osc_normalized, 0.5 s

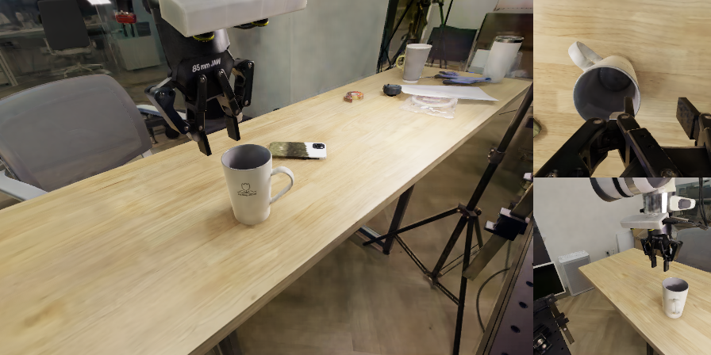R 504 36 183, -1 -6 -100, 1 100 -6, 42. Camera 214 208 351, 61 -54 -58, -69 -72 -5

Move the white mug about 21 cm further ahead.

[0.000, 0.001, -0.001, 0.000, 0.000, 0.000, -0.01]
